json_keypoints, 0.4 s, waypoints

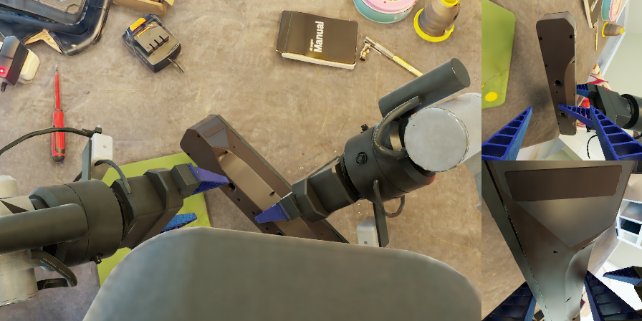R 286 -33 99, -27 59 -76, -59 52 62, 57. L 280 59 158, 41 -62 -66, 46 -49 74, 81. Camera 113 -5 902, 29 3 -96, 11 -99 0
{"right": {"points": [319.3, -103.4, 190.6, 309.2, -52.5, 75.8, 263.8, -12.7, 123.0]}, "left": {"points": [230.4, 134.3, 237.9, 302.8, 34.7, 195.6, 256.3, 83.9, 120.7]}}

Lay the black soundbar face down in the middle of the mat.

{"right": {"points": [318.3, -97.1, 191.0, 298.2, -31.5, 90.9, 278.8, -11.9, 114.1]}, "left": {"points": [229.3, 130.0, 235.1, 304.6, 30.6, 197.2, 258.3, 77.1, 119.5]}}
